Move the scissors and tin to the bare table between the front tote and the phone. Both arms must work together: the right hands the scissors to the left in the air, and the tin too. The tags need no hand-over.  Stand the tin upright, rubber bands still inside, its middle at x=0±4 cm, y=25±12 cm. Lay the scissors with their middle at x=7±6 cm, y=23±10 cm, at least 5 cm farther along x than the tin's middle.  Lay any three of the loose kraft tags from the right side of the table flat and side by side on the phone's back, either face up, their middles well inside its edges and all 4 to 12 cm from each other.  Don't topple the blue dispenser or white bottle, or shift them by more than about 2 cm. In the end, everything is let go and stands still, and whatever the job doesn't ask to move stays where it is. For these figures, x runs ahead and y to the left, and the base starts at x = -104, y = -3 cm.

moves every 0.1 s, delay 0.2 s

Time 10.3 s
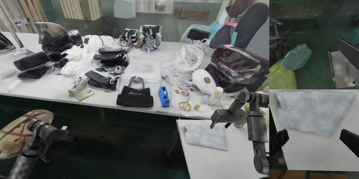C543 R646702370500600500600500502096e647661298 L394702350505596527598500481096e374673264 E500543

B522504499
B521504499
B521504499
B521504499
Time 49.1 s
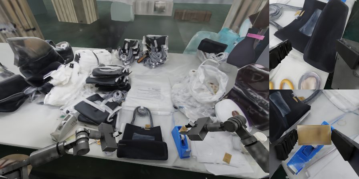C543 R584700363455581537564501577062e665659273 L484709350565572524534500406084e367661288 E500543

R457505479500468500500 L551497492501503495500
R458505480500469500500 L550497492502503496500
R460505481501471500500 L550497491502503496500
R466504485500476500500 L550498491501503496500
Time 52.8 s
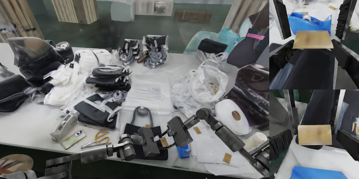C542 R551705345444582487477500597083e646658297 L549709345579558519524500403065e418651293 E500543

hold
R504498501 L495500501500499500490
R507496502 L491500502500497501490
R518493503500502500500 L476501505499491502490
R528490503500504499500 L462501508498487502490
R533495501498515496500 L451502509497484502490
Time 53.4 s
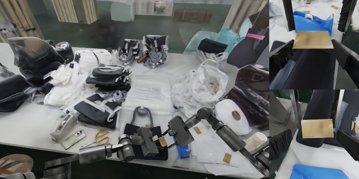C542 R553704346444582488478500597083e649658296 L545708346577560523528501404065e415653290 E500543

R535499499497526494500 L443501511497480502490
R537501497497528493500 L441502510497479503490
R538502496497527493500 L441503510497480503490e479512469
R538502496497527494500 L441503510497480502490e480509473
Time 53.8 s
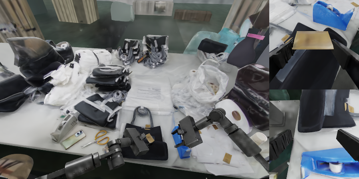C543 R566701346447585498501503600083e658657290 L526708351568563538550499413065e406661277 E500543

R538503496497528494500 L440504510497480503490
R537504496497528493500 L441505510497480503490
R536505496497528493500 L441505510497480503490
R536505496497527494500 L441505509497480503490
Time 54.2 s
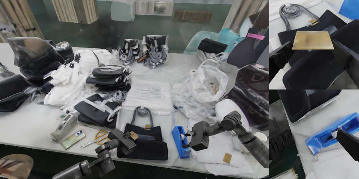C543 R583702345459590515544505590083e668657278 L499709356549568555575498434065e398665263 E500543

R536506495497527494500 L441506508497479503490
R538507495496528495500 L441507508495476501490
R540508495495528496500 L442507508494473499490
R543511495494528498500 L442508507494472499490
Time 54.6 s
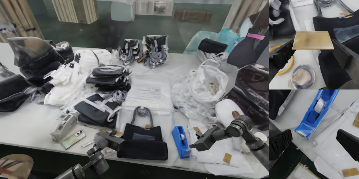C543 R600705344478594525579502561082e670657270 L472712360526572564593500462065e396666254 E500543

R544512495493527500500 L442509507495473499490e502500503
R545514494492528500500 L442509507495473499490e499501510
R545515494493528500500e499501485 L441509508494473500490
R544516494493528500500e498501486 L442511508494473500490
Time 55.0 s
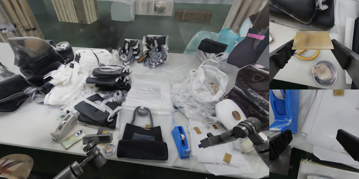C543 R621710342493598521599504516082e672656263 L441716364496579562599497511065e398666252 E500543

R543518494493529500500 L443512507495473499490
R544517495493528500500 L446515509496476499490
R544516494493528501500 L448519512496479499490e490501526
R543512495494523501500 L458519512497486499490e484502522
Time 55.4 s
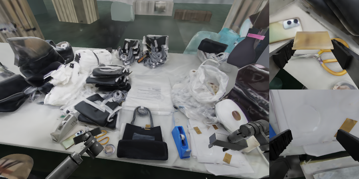C543 R639716340500599513597503476082e672656258 L418721366475583549588499547065e400666258 E500543

R542510495495519501500 L466517512499493500490
R536506496497515501500 L477518508500496500490
R530503496498510502500 L486518505500497500490
R521502497499507501500 L492515502
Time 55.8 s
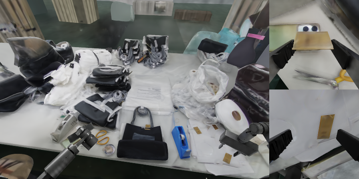C543 R660722337501600502580500440082e674655257 L398730371466586539575500566065e395667267 E500543

R514501498499505500500 L497512500
R507501499 L499507500
hold
hold
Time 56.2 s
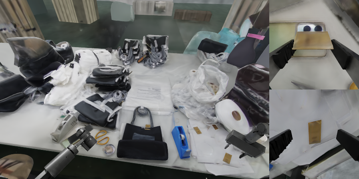C543 R668723336500600501574500433082e677653256 L395736372465586538574500567065e393667268 E500543

hold
R499511499500500500461 L500500500500500500514
R499523498500500500461 L500500500500500500510
R499522498500500501487 L500498500
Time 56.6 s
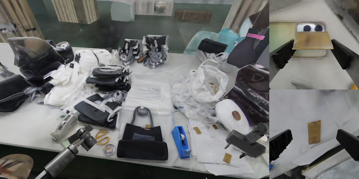C543 R668724336500600501574500433070e676653256 L395736372465586538574500567070e393667268 E500543

R499519498 L500497500
R499517499 L505486498500501500500
R499514499 L510475497500502500500
R500507499 L523475494501506500500
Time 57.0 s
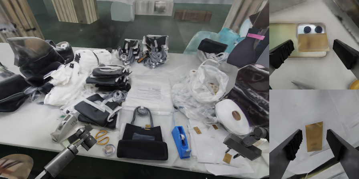C543 R668733336499600501574501432044e674655255 L396734372465586538574500567075e394667268 E500543

R500502500 L533477490501510501500
L530481489501509501500
L526485491501507500500
L518490493500505500500
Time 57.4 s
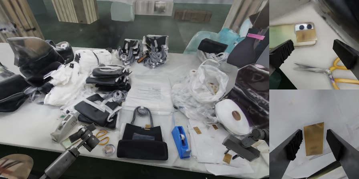C543 R668736335499600501574501432044e673655255 L404725370468585542579500561075e397666264 E500543

L511493496500503500500
L506497498e495501502
Le494501503
hold
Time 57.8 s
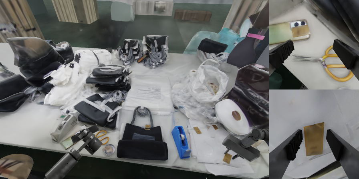C543 R668736336499600501574501432044e673655255 L412719367471585545584500554075e399666261 E500543

hold
hold
R499504499
R498507498
R499505498
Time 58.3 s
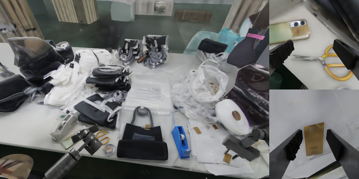C543 R668737336499600501574501432044e673655255 L413719367471585545584500554075e397666262 E500543

R500502499
hold
hold
hold
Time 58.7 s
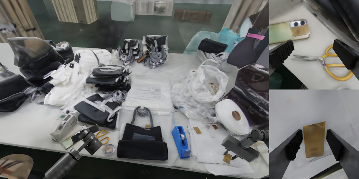C543 R668738335499600501574501433044e673656254 L413719367471585545584500554075e397666262 E500543

hold
hold
R499500499
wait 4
R500500500500500500484
R500500500500500500484
R500500500500500500492
R501499499500500500492
R501499499500500500492
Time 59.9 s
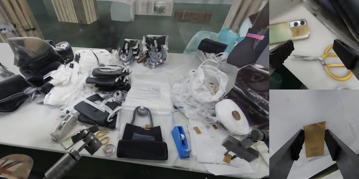C543 R668738335499600501574501433037e673656254 L413719367471585545584500554075e397666262 E500543

hold
hold
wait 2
R497488501500501499490 L510498499501505500480
R493476501 L520496498502511500480
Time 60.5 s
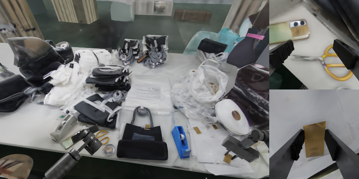C543 R668738335499600501574501433037e673655254 L413719367471585545584500554075e397666262 E500543

R476473504500503500490 L533494497504517501495
R459473505500506500490 L543491496505521501500
R448474507500508500490 L548491494505524500500
R443475508500508500490 L551491494505526500500
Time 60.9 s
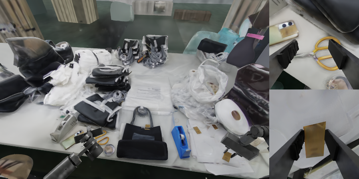C543 R663729335500600500572500431036e672656255 L422717366479582553592498539057e396667259 E500543

R440479509501508500490 L551492493505526500500
R439482509501509500490 L552492492505526500500
R438484508501510501490 L552493491506527501500
R438486508501510501490 L552493491506527500500
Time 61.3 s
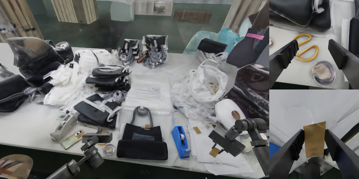C543 R639719337501600500562499422036e658662263 L446713364503578563600497500057e392667255 E500543

R437487508500509501490e444508518 L551494491505526500500
R436489508500509501490e442505517 L551493491506525500500
R435491508500509501490 L551494490504522499500
R435492507500508500490 L551496490502519498500
